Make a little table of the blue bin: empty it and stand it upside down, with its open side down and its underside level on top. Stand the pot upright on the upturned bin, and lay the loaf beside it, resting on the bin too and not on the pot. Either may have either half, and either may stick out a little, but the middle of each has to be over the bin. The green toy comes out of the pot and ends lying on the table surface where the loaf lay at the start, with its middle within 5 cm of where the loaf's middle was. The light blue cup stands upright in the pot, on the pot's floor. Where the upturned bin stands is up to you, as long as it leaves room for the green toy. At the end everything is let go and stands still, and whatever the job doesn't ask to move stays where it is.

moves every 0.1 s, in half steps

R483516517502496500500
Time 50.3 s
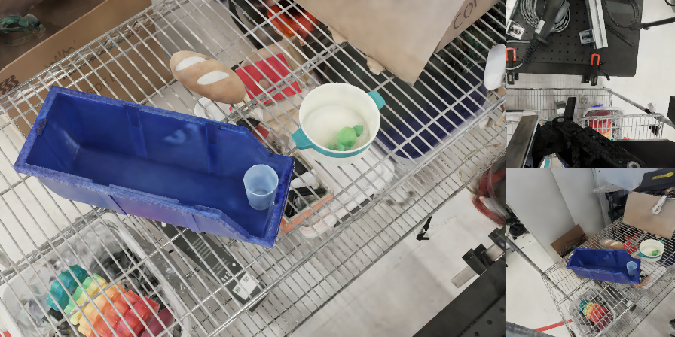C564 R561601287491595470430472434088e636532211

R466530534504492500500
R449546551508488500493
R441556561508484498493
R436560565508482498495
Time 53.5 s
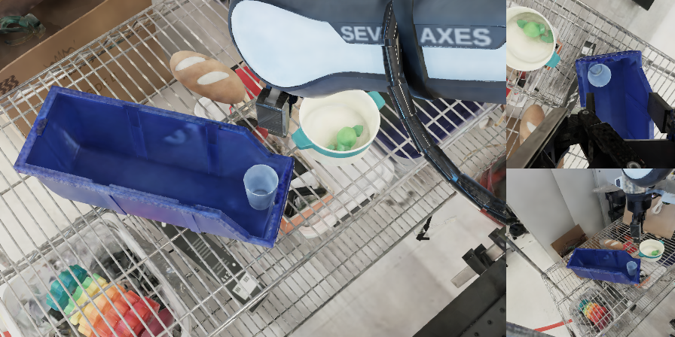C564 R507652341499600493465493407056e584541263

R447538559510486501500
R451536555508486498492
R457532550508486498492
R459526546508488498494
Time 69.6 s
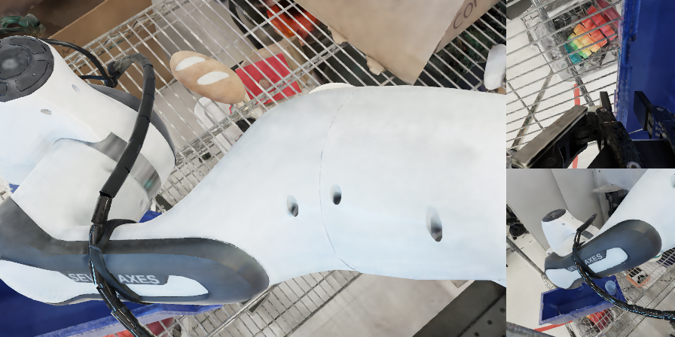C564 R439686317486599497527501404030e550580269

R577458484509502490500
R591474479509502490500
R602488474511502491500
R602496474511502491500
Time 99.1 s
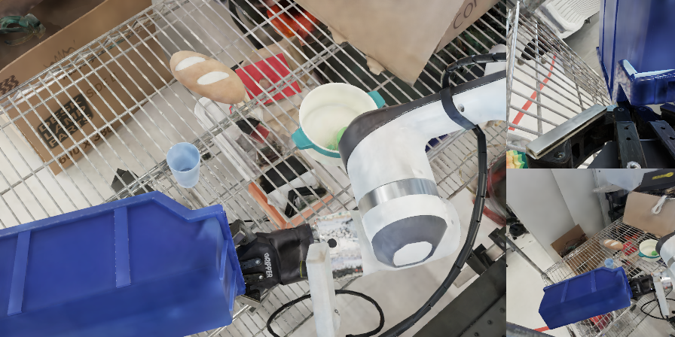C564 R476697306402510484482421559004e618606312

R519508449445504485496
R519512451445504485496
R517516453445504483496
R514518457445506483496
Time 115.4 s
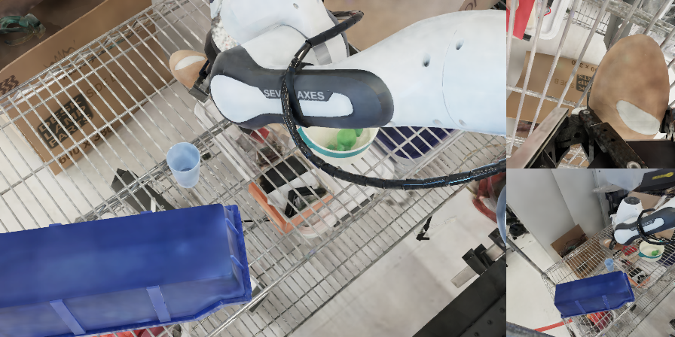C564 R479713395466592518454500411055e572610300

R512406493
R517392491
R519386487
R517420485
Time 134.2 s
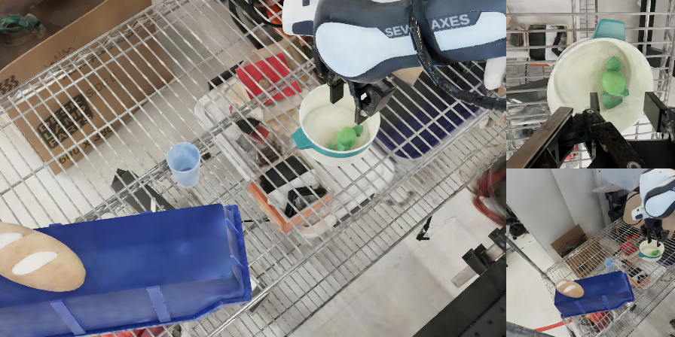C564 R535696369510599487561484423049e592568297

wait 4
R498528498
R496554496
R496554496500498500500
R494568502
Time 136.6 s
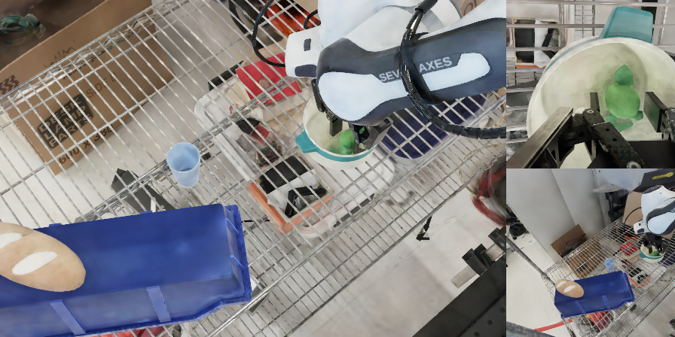C564 R536713365510598485563483424049e590576301

R489518517506502498500
R491514512
R494508508
R498502504
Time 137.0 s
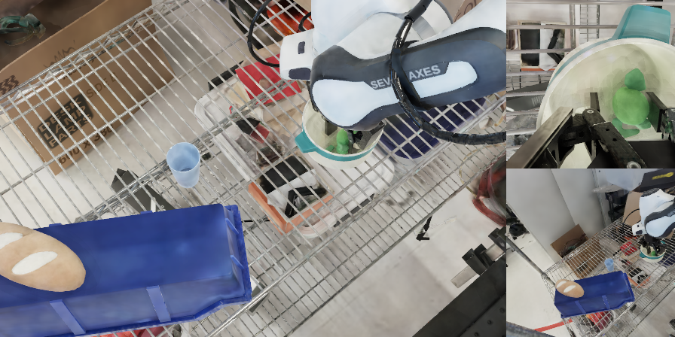C564 R535716366510599488562484424049e588578301

hold
R504496500
R504496498
R502498496
R502498496
R502498496
R502498496
R502498496
R502498496
R502498496
R502498496
R502498496
R502498496
R502498496
R502498496
R502498496
R502496498
R502496498
R500496498
R500496498
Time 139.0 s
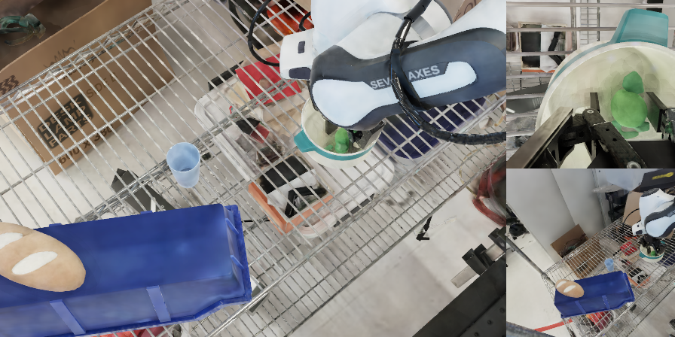C564 R535716367511599488562484423049e588578301

hold
R500498498498500500460
R500498500498500500460
R500500500498500500460
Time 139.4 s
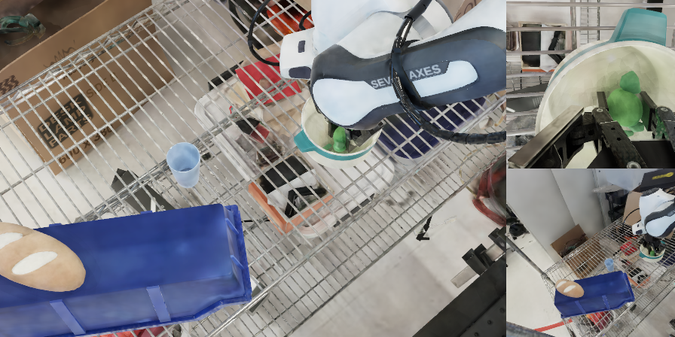C564 R535715367510599488562484423031e588578301

R500500500498500500465
R500500500498500500474
R500500500500500500478
R498500500500500500478
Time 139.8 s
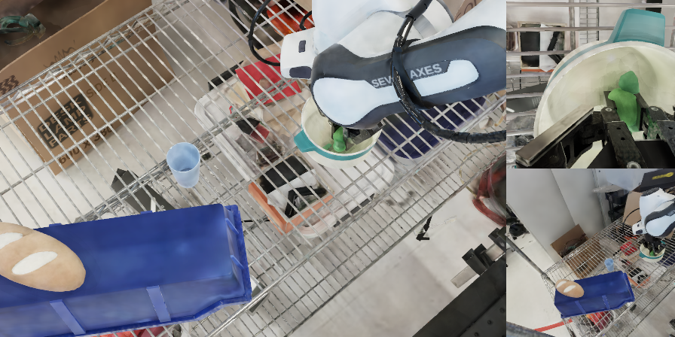C564 R535715367510599487562484423022e589577301

R498500500500500500478
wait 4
R498482504
R496464506
R494436508
R491412512
R489398511
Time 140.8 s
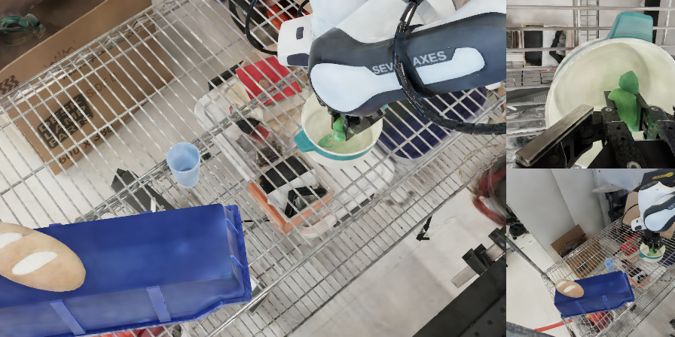C564 R534707368511599488562484424022e589574299

R489392509
R492424506
R494456500
R496488496
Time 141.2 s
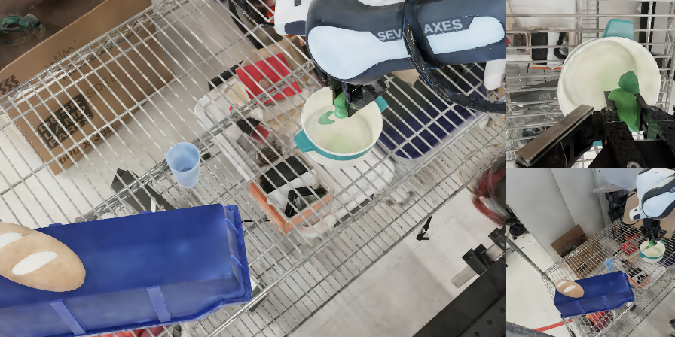C564 R533695370512599489562484423022e590568296

R496504494496500506490
R496508494496500506490
R496508494496500506490
R496506496
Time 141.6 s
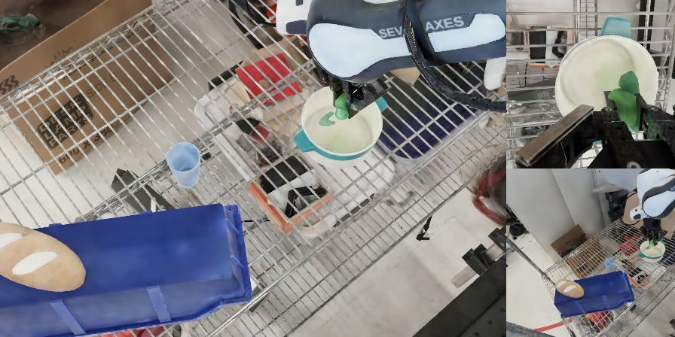C564 R534695369511599488562483423022e591568296

R496506500
R496504502
R496504502
R496504504
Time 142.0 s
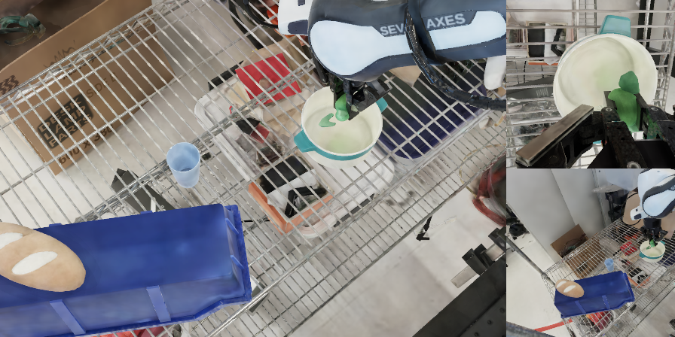C564 R534695368511599487562483424022e591568296

R496504504
R496504504
R498502504
hold
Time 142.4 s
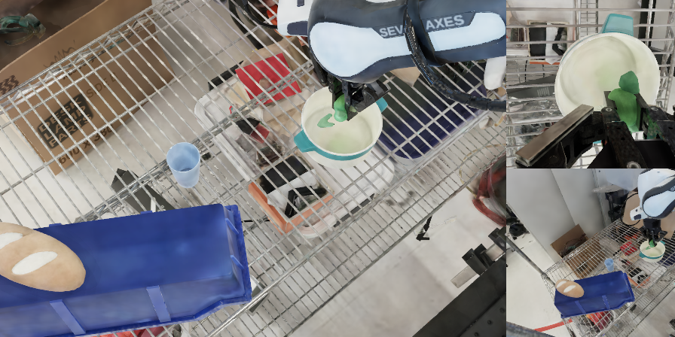C564 R533696369510599487562484424022e591568297

hold
hold
R479500511504510502490
R457500522508518506490
R432504532509528511490
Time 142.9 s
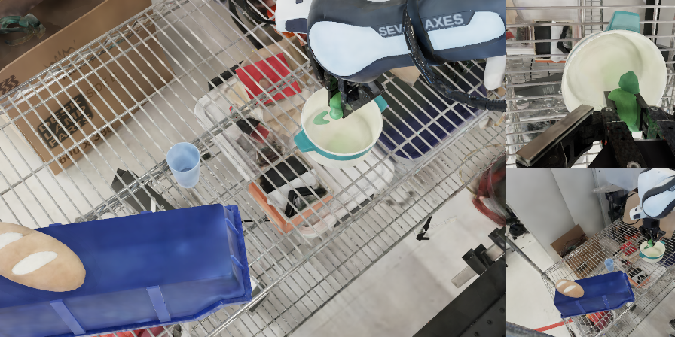C564 R530695370507599489560487421022e590569297

R416506539511532511490
R405510545511536511490
R399516548515542513490
R397520550517546515490
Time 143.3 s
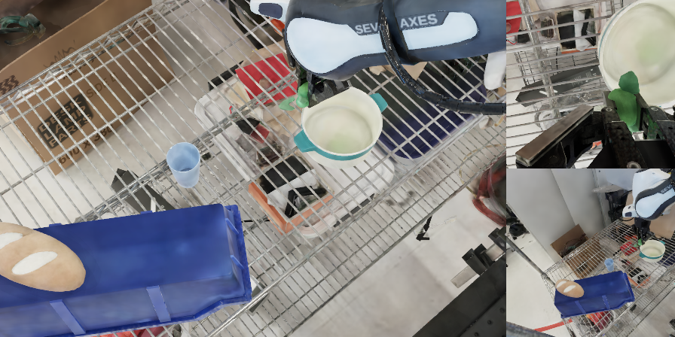C564 R518696375497600494547496412022e587573298

R428518540514536509490
R432518540514538509490
R427518546513540511490
R436514541514536509490
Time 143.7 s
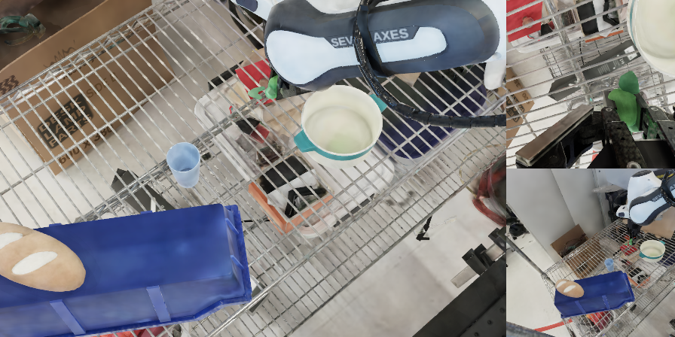C564 R507698380489599501531505405022e583578299

R428518542514536509490
R421520544514538509490
R426518542514536509490
R419520546513536511490
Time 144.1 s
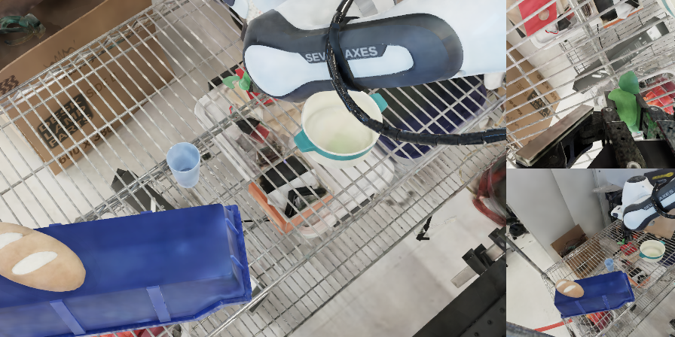C564 R498700385484598509515512402022e578584299

R415522547515540511490
R423520546513536511490
R423526544515536511490
R430530540514534509490
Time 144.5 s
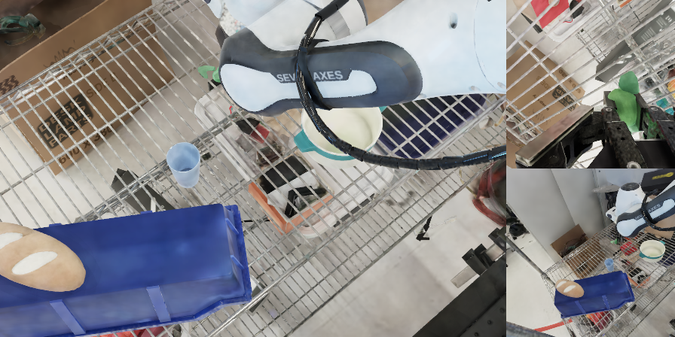C564 R488702390479596518498518402022e573591298

R436530539514532509490
R448524531512524507490
R463526524508516502490
R475528517506510500490
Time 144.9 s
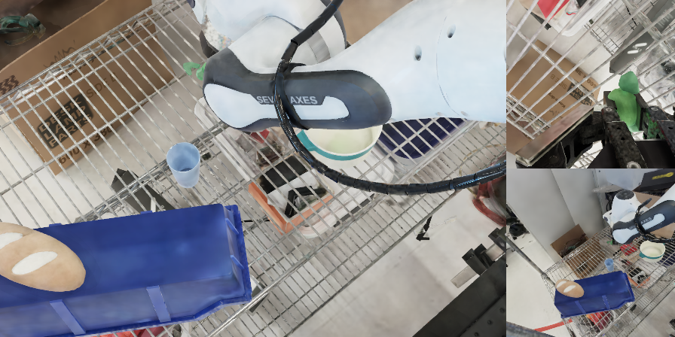C564 R482706393478595523488521403022e569599297

R483528515504508498490
R485526511504506498490
R486524507504504498490
R486522505
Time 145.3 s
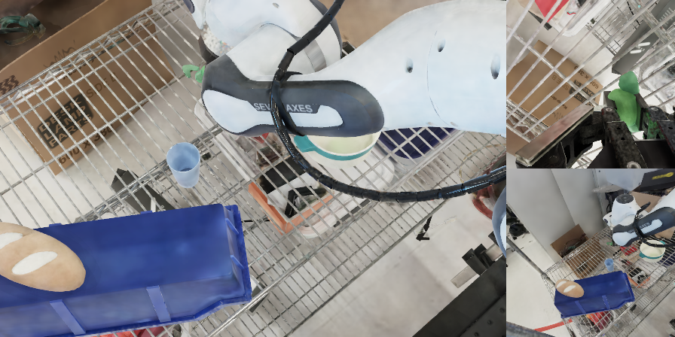C564 R481710394478594524487521403022e568604297

R486522505
R486520505
R488516503
R490510503
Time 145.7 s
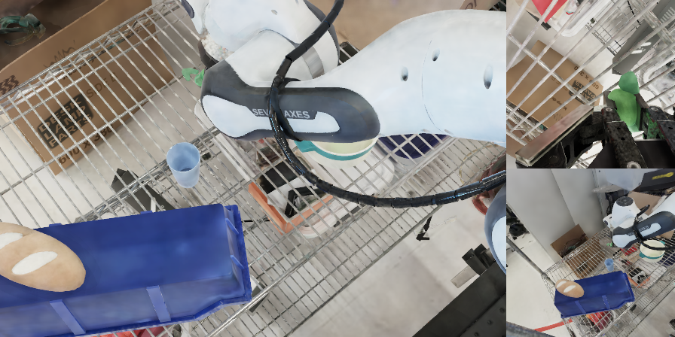C564 R481713394477594524487521403022e568607297

R490504503
R490500503
R490500501
R490502499
